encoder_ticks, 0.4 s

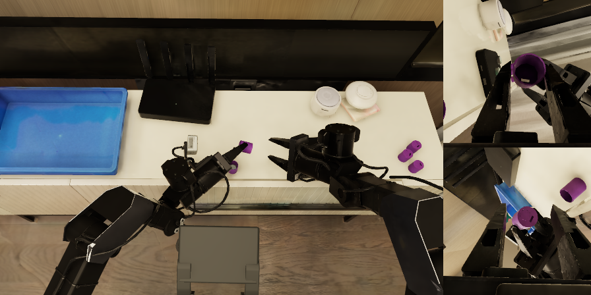R joints 14 107 -79 -16 27 94, 512 -128 116, 54 67 -52, -68 -3 -74, 38. L joints -40 135 -84 -71 -14 -57, 516 -50 111, 68 -73 3, -20 -14 97, 27. Camera 150 1 854, 44 0 -90, 3 -100 2
2206,3264,1155,1861,2360,3118,38,1589,3585,1088,1238,1886,1403,27

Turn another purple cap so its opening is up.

2197,3242,1170,1890,2311,2916,36,1590,3518,1155,1327,1948,1585,20
